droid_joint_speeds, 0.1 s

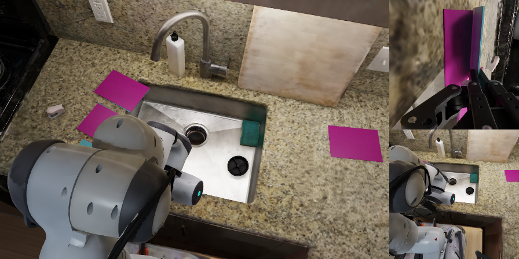R joints 1 4 -11 -165 96 115 -78, 340 145 39, 30 85 -43, 14 41 90, 2. Camera -3 -165 1023, 46 5 -89, 12 -99 0

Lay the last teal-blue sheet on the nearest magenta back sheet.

[0.02, 0.00, -0.03, 0.00, -0.01, 0.00, 0.00, 1.00]
